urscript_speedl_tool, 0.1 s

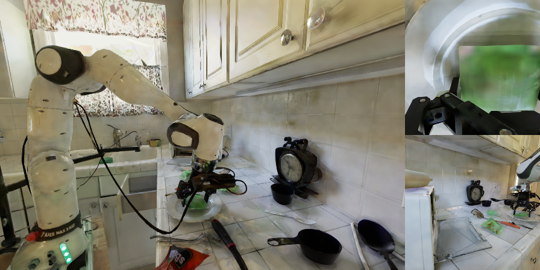R -38 354 576, -20 96 20, -91 -10 -40, 88. Camera 368, 0 15 99, 100 2 0

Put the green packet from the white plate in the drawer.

speedl(in_tool([0.000, 0.000, 0.000, 0.00, 0.00, 0.00]), a=5)
rq_move(0)
